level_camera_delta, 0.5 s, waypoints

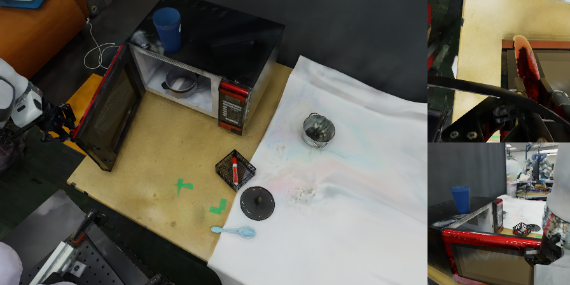R -436 754 417, 29 96 -6, 23 -1 97, 23. Camera 966, 0 89 46, 100 0 0

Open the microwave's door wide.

R494501503500503500477
